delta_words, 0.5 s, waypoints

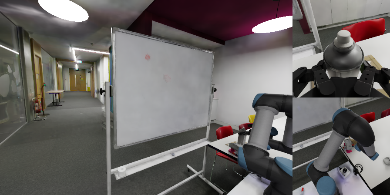R 1026 503 1166, -7 50 87, 100 0 8, 63. Camera 654, 0 13 99, 100 -3 0

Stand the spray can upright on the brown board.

R right 2 down 29 tipaway 0 close 40
